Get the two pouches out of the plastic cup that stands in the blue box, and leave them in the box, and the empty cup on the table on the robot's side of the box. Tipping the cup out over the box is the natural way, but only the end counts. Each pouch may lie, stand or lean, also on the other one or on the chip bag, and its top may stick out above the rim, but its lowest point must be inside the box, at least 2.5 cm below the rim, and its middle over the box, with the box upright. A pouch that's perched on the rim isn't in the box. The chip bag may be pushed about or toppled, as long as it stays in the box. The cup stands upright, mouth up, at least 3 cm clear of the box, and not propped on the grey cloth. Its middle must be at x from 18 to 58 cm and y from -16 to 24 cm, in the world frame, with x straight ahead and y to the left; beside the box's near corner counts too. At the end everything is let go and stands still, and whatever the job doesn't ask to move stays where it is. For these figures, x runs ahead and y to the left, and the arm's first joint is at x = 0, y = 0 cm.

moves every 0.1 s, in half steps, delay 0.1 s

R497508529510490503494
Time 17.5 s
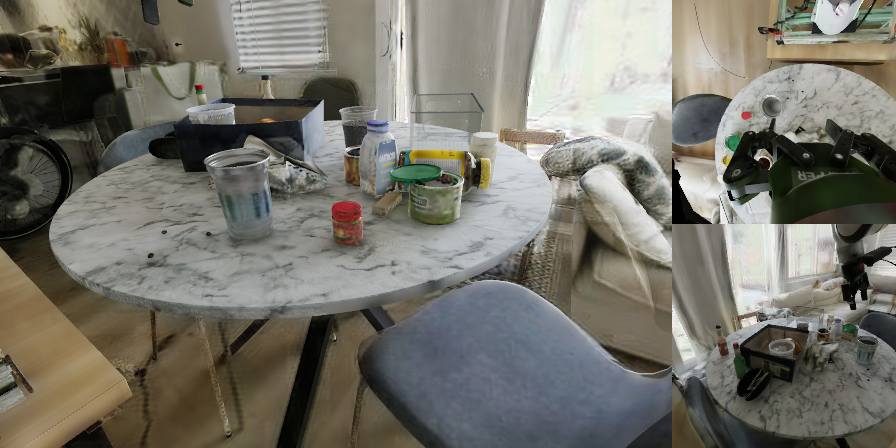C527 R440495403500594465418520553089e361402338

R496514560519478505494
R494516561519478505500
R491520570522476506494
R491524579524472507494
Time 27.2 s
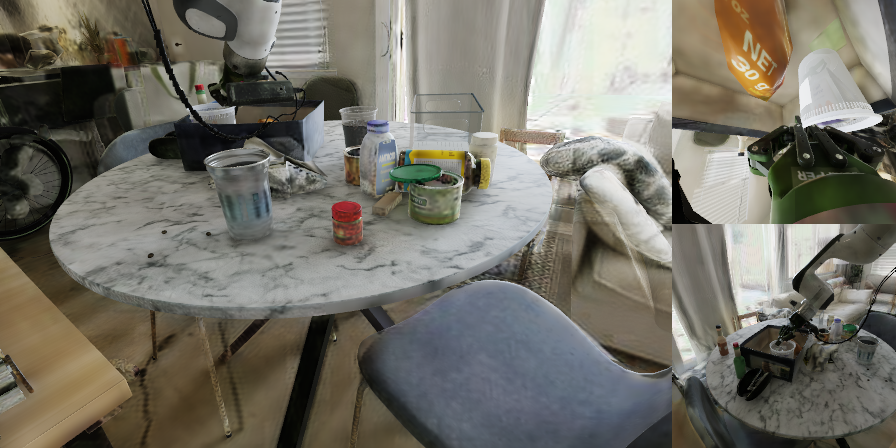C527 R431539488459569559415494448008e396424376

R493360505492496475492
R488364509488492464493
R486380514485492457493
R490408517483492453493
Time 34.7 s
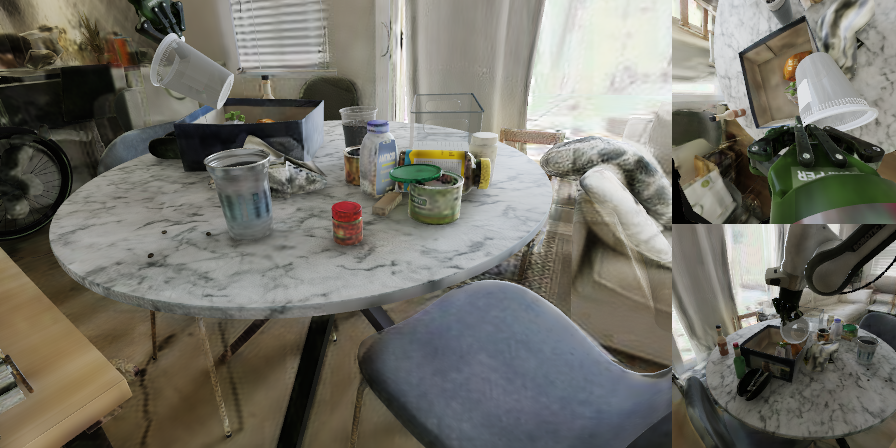C527 R414507473529592528461538416007e366403350

R453484415507506555494
R457494418507506555494
R455504425509506555494
R457518431509508555494
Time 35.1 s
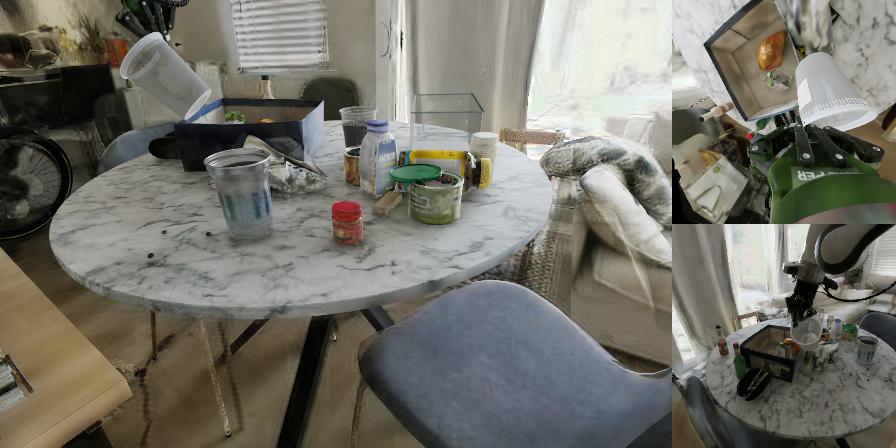C527 R409506461505596529448527419007e368402339

R459530435511508556494
R464540441511508556494
R470548447511508556494
R475556454511508554494
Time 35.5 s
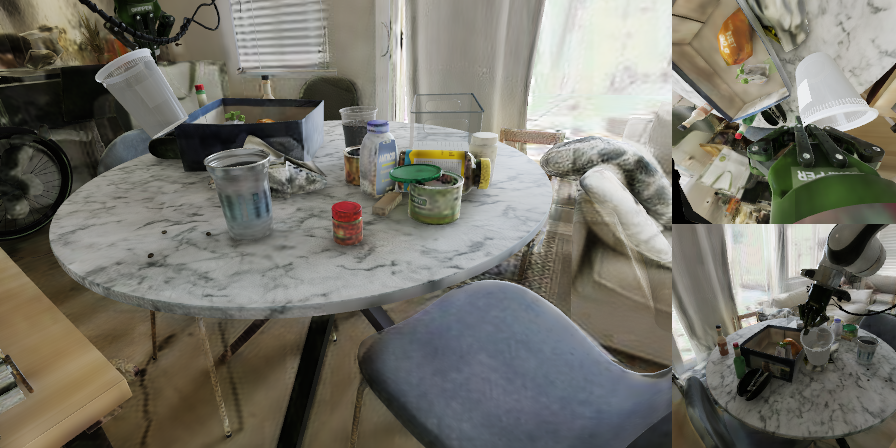C527 R405512451480593532437513423007e372403333

R483562462513508553494
R493574471510508548494
R503580481509508539494
R512574491507508527494
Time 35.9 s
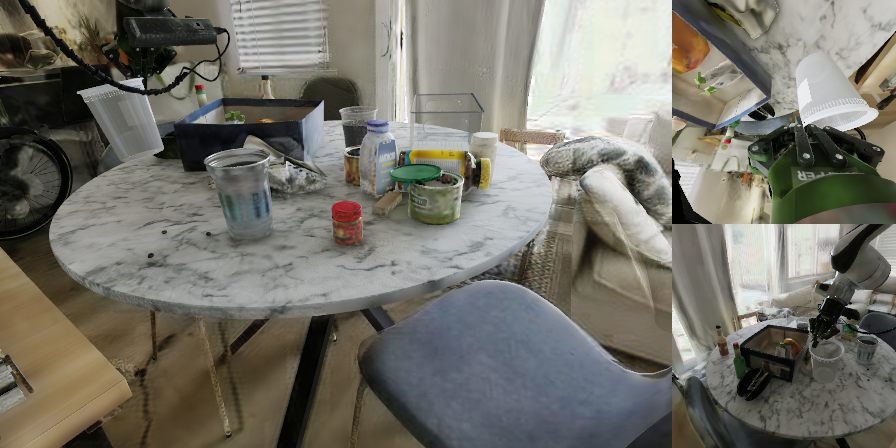C527 R400521443455581537432497426007e375403336

R519568503504504516494
R522558513503502507494
R527548519
R530540520502500499494
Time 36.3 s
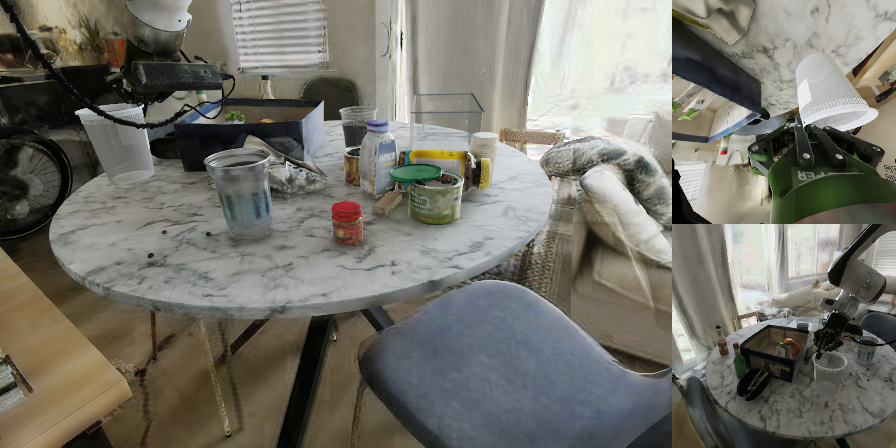C527 R398531440446574540431489428007e372404350

R532528520
R531522518
R532518515
R530516516505502496494
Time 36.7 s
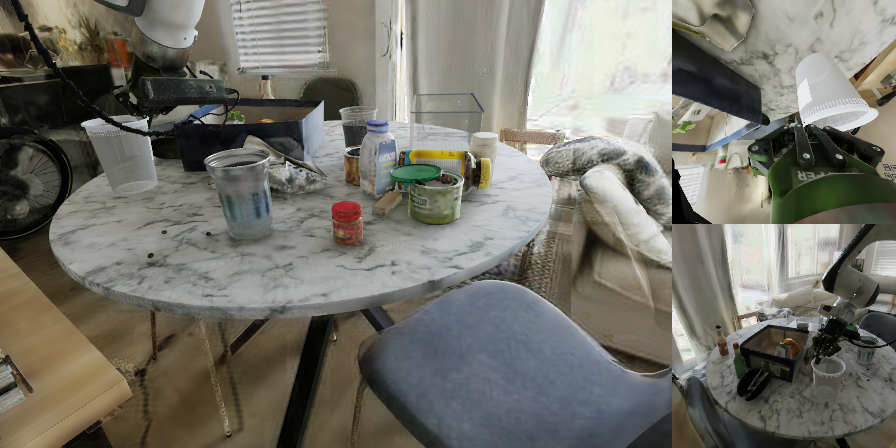C527 R399537440445574538432487428007e369406360

R527514515506502498494
R524514516506502498494
R524512516505502496494
R524508516505502496494
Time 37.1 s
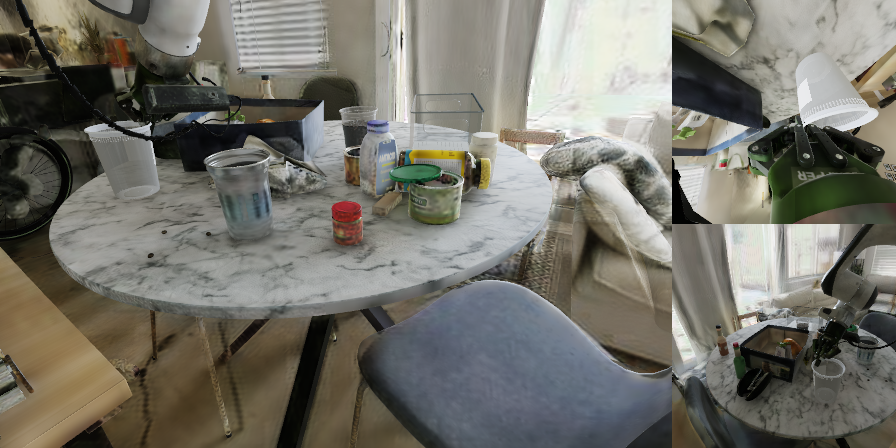C527 R399540440445574539432486428007e368408364

R524502516505502496494
R524498518507502495494
R524496518507500497494
R524496518507500497494
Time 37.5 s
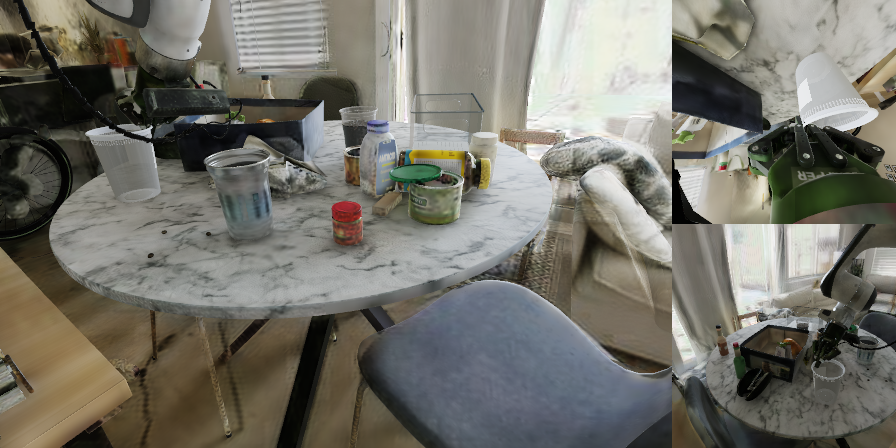C527 R399541440445574538431486428007e368408366

R524496516507502497494
R520498513
R512498508
R504500505
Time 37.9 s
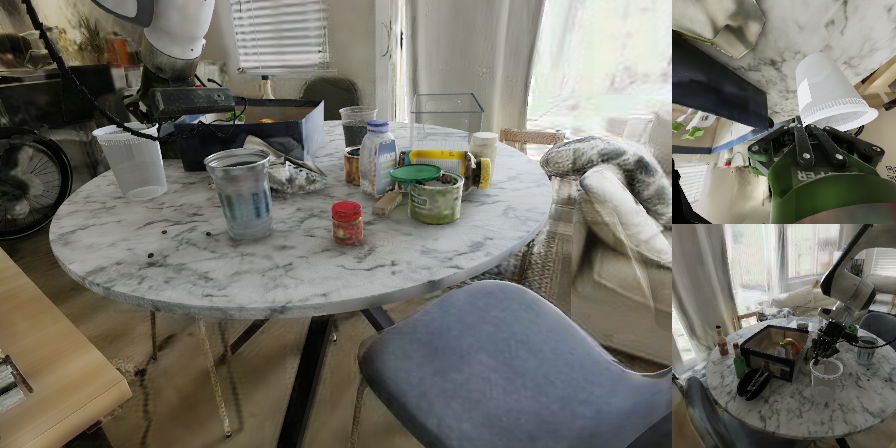C527 R402540442446574541431489429007e368409367

hold
hold
hold
hold
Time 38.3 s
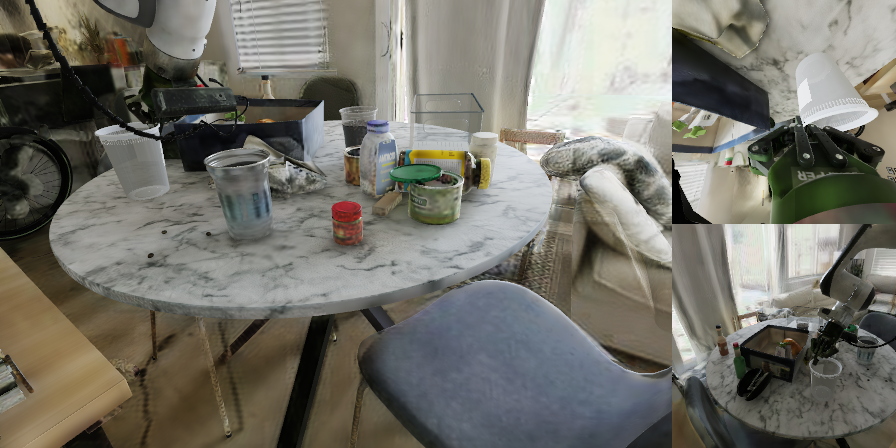C527 R402540442447574541431490429007e368409368

hold
R499498498500500500529
R499498498500500500529
R499498498500500500528
R499498498500500500518
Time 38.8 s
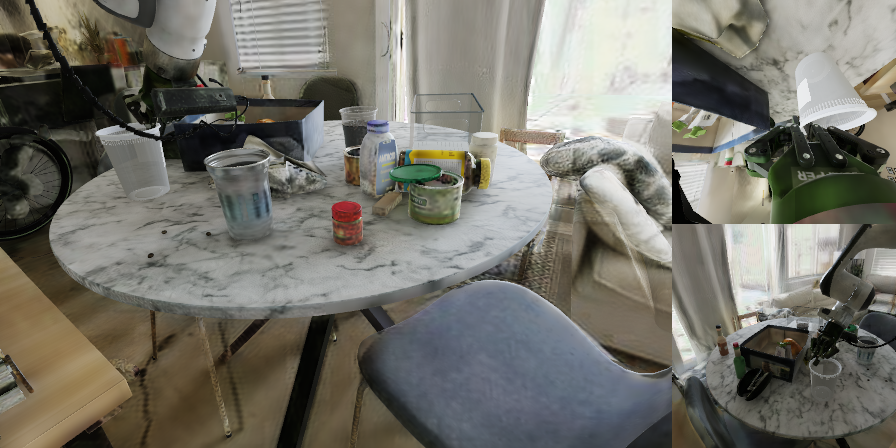C527 R402541442447574541431490429022e368409368

R499498498500500500509
hold
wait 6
R499464498
R499428498
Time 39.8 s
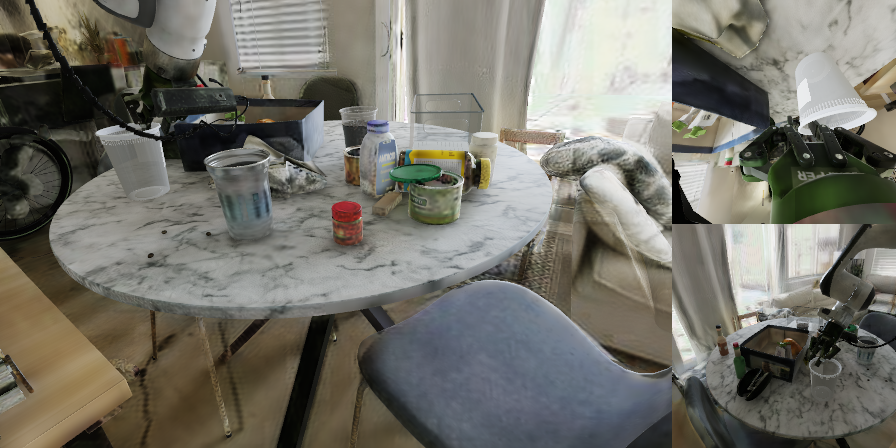C527 R402540442447574541431490428036e368409366

R511394489
R519370484
R515398488
R504432494503506503500
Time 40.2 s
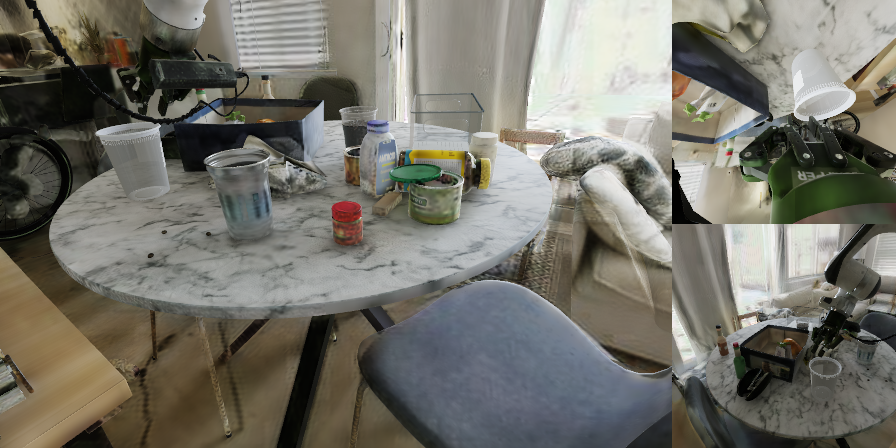C527 R405528440446575539432489427036e372405354

R495470498
R490500496
R491512495
R494514496494502496500
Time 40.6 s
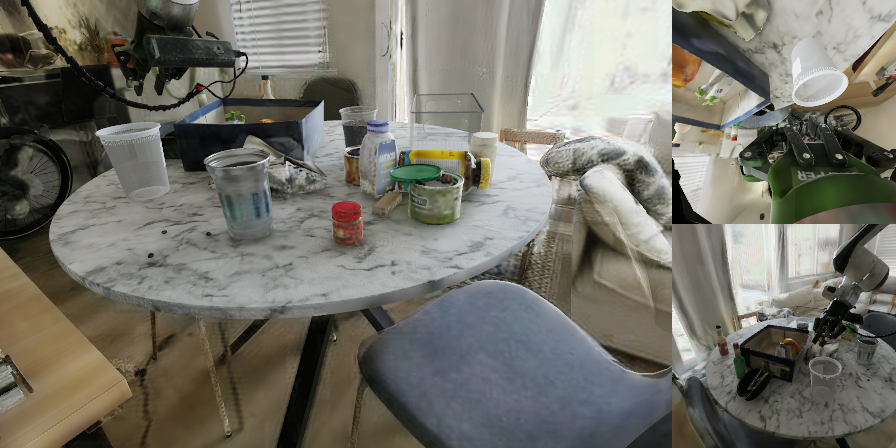C527 R406521440445572542431490428036e375404343

R496508500
R495502504
R497498503
R499496503
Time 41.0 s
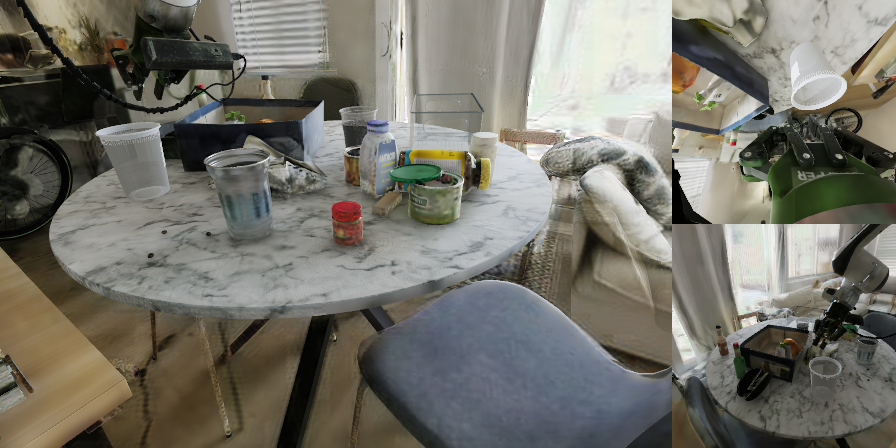C527 R405523440447574540431489429036e375404343

hold
hold
hold
hold
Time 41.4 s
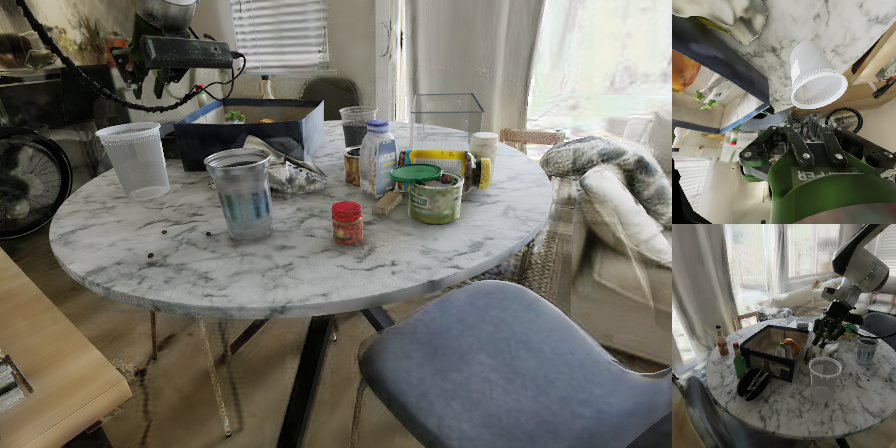C527 R405522440447574541431489429036e375404343

hold
hold
hold
hold
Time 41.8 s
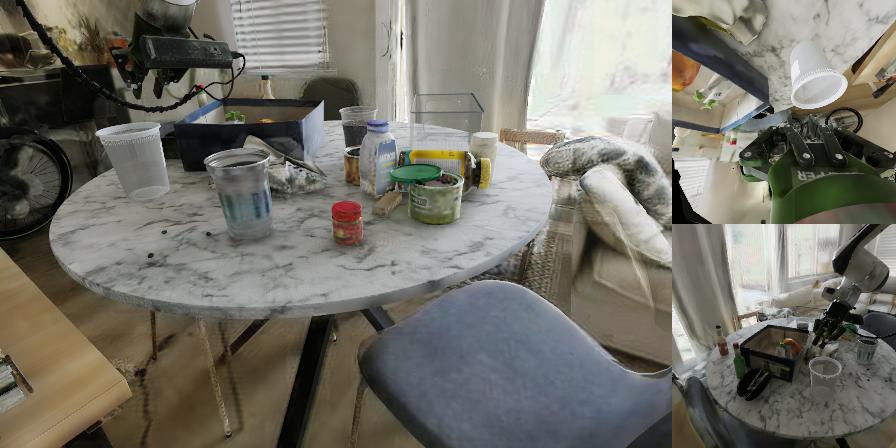C527 R405522440447574541431489429036e375404343

hold
hold
hold
hold
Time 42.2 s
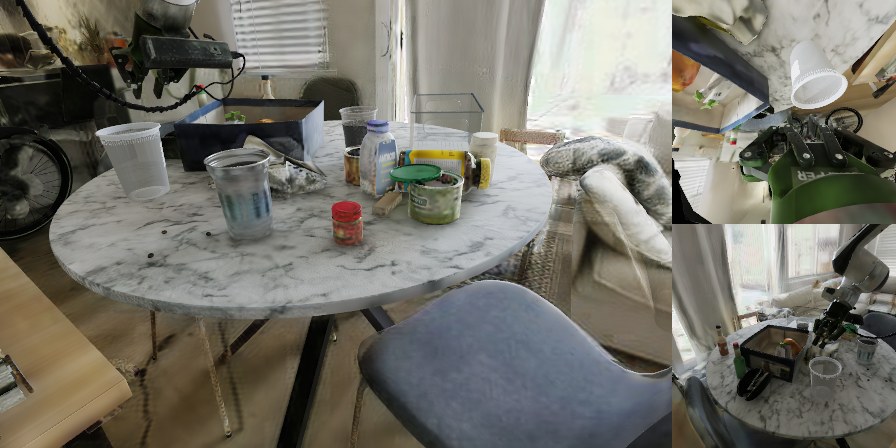C527 R405522440447574541431489429036e375404343

hold
hold
hold
hold
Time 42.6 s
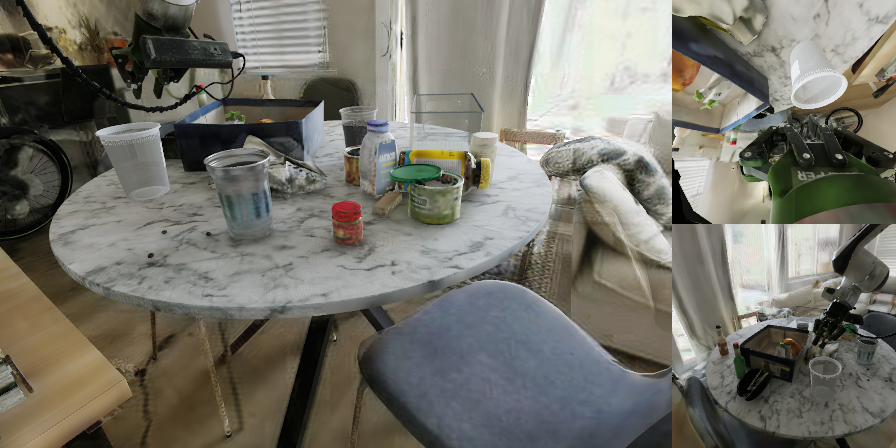C527 R405522440447574541431489429036e375404343

done
